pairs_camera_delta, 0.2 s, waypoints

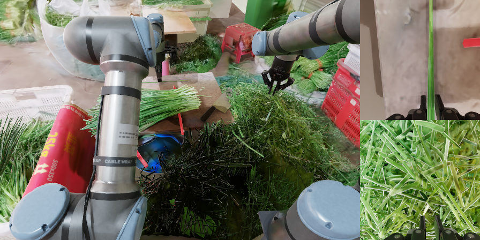R 410 -125 941, -1 72 69, 83 39 -40, 15. L -111 -223 1145, 0 72 69, 11 69 -72, 15. Camera 658, 0 -72 -69

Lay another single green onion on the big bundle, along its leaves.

R: position x=+0 y=+0 z=+0 grip=-1 | L: position x=+0 y=+4 z=+3 rotation rx=+0.0 ry=-0.1 rz=-0.1 grip=-1
